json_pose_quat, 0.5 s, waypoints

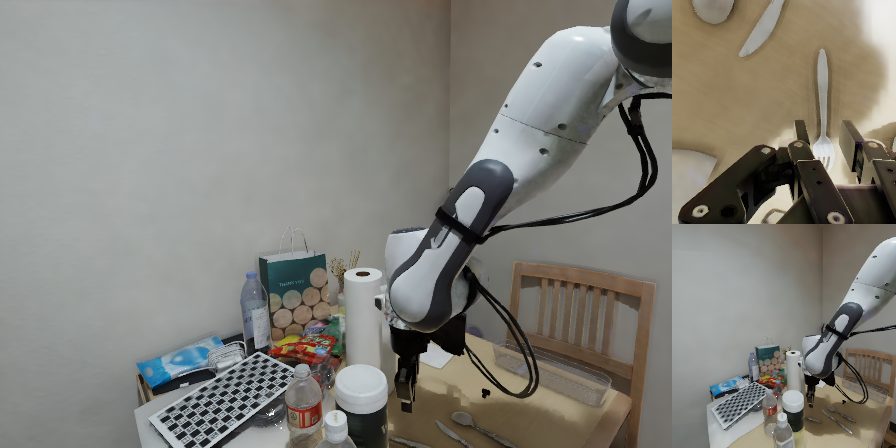R 575 21 91, 2 -1 -100, -51 86 -1, 30. Camera 175 471 539, 80 -58 -15, -59 -80 -4
{"arm": {"position": [0.575, 0.021, 0.091], "rotation": [0.006, -0.265, 0.964, -0.005], "gripper": 0.030}}

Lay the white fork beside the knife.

{"arm": {"position": [0.592, 0.036, 0.082], "rotation": [-0.001, -0.303, 0.953, 0.000]}}
